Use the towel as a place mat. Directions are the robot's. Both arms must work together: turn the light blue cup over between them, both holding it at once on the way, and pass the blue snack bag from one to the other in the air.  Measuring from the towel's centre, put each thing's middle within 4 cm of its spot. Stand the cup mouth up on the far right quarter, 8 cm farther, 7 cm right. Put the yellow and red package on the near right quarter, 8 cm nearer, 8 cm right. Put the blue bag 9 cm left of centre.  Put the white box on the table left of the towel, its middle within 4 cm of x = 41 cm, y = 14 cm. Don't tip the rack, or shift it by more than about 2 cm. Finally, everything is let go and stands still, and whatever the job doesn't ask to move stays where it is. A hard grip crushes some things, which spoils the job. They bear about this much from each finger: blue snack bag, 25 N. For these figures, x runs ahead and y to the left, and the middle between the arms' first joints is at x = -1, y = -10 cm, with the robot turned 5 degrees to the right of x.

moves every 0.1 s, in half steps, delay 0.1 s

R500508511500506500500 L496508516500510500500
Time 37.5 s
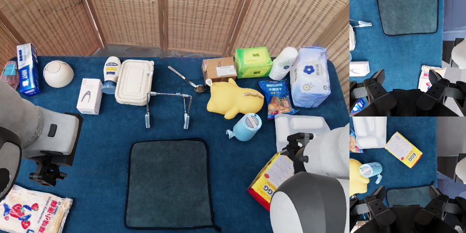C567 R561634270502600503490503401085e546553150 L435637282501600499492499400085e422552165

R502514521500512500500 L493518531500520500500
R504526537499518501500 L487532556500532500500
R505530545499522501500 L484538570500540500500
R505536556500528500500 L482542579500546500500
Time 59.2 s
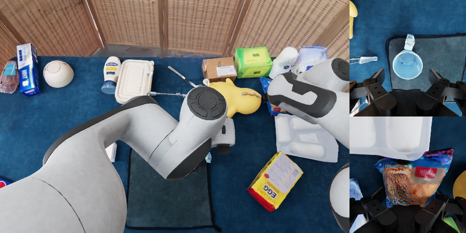C567 R599708352489597520401489495085e578581248 L511673294500600501497501400085e443548219

hold
R499504501
hold
hold
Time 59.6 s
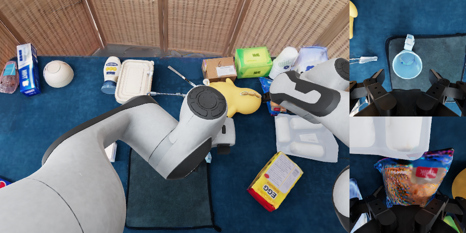C567 R598709352487597520401488495085e579581248 L511673294500600501497501400085e443548219

hold
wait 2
R500500500500500500494 L493494499496494499483
R500500500500500500494 L486490498493490496483
L477482498493484493486
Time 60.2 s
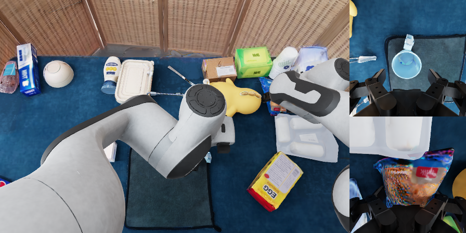C567 R598709352487597520401488495081e579582248 L511672294501600498500498400077e443548218

L474482495491480492500
R499494499508500500500 L467478491487476491500
R499488501517500499500 L464476491485474489500
R497478503528498499500 L460472493487472488500
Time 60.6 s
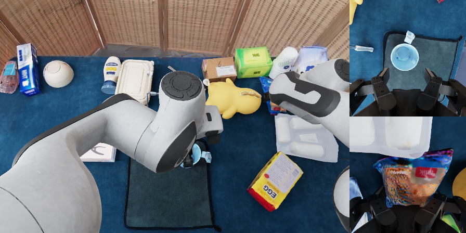C567 R599708353488596524401489495079e580581247 L505668293508599491516490402068e439547215

R496470502533498500500 L461472492487470488500
R496468504534500501500 L461474492485470489500
R496472504533500500500 L461474492485470489500
R498472509534500499500 L461474492485470489500
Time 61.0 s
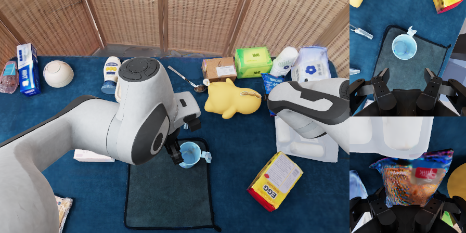C567 R598703354488589544401491493079e587579242 L497662292519597484536478409068e433545210

R496472510535500500500 L461472492487470488500
R499468510533498500500 L461472492487470488500
R502464510531498499500 L461472492485470489500
R497448506523500499500 L461474492485470489500
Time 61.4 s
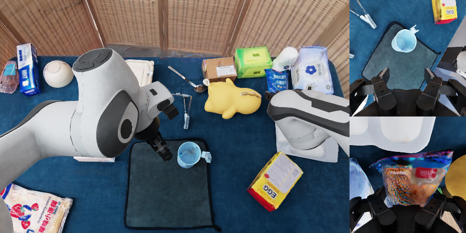C567 R598697356489576564401493490079e599583235 L489656291532593479553465423068e428544204

R492438500517500499500 L463472493485470489500
R483420489510492498500 L461474492487470488500
R477410478508484500500 L460474490487470488500
R463414460506478500500 L461474492485470489500
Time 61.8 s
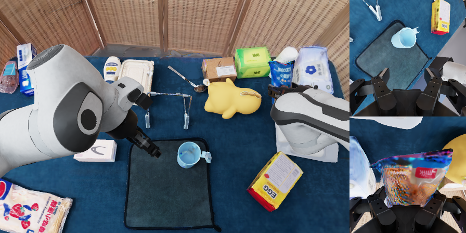C567 R595684357487568572401495487079e605581227 L481650290544587478565452441068e424544199

R453418454504474498500 L461474492484470488500
R424442444504470498500 L463472493485470489500
R403458437506468497500 L461474492485470489500
R394480432507468498500 L463472490485470489500
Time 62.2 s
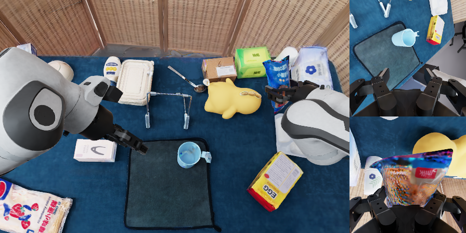C567 R582669347473566570406497467079e607574213 L473644289556580481572441462068e420545192

R391488432507468498500 L463474493487470488500
R391488435507468498500 L460474493487470488500
R393488433506468497500 L461474492484470488500
R391488432506468497500 L461472492484470488500
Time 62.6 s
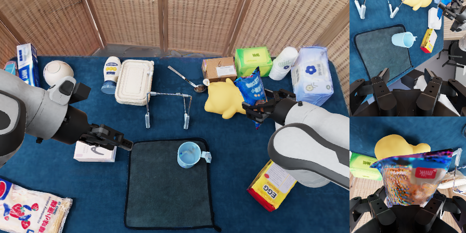C567 R559667334458563565416500445079e610574205 L465638288567573486572432486068e418546185

R390490434507468498500 L463474493485470489500
R391490435507468498500 L470480491487472491500
R394490435507468498500 L478486491487474491500
R394490435506470497500 L504506493491482492500
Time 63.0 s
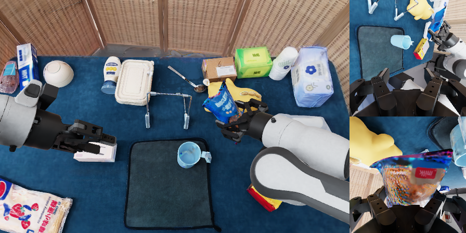C567 R535664320444561556432505427079e611574202 L458633287574567494567426508068e417548178

R393490433506470497500 L524522495496490496500
R391490435506468497500 L531530499
R390490436506468497500 L524522500
R391492438506468500500 L509510502
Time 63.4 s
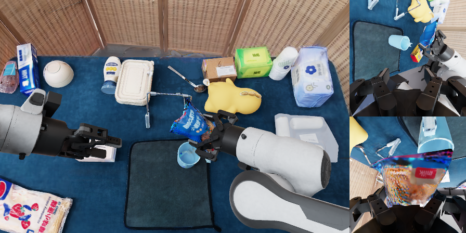C567 R512662306433560544451509413079e610573205 L462636286576564497564425515068e417548177

R393492436506468500500 L503506500
R399492442504470498500
R406492446506472497500
R425496458506480497500
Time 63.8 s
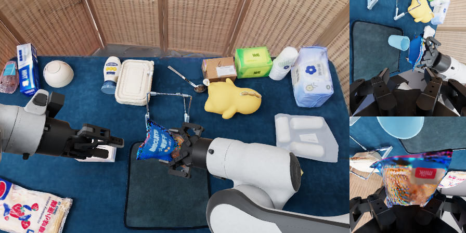C567 R489660293425559530473513405079e608574212 L463637286577564497564425515068e417548177

R444498467503486497500
R478502485501494499500
R497502497
R506502503
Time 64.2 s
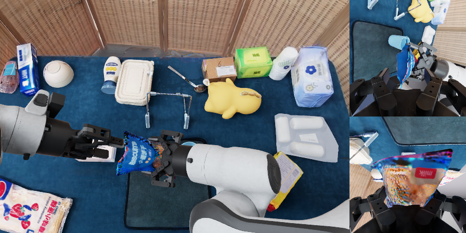C567 R479659287423559524481516403079e604573218 L463637286576564497564425515068e417548177

hold
hold
hold
hold
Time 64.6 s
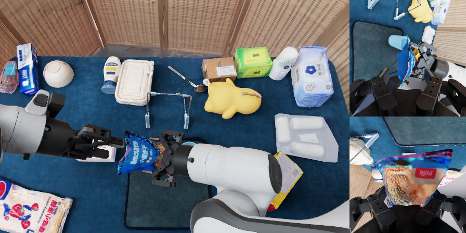C567 R479659287423559524481516403079e604573217 L463637286576564497564425515068e417548178

L516512501
L531526502
L545538501
L545540501
L540534501
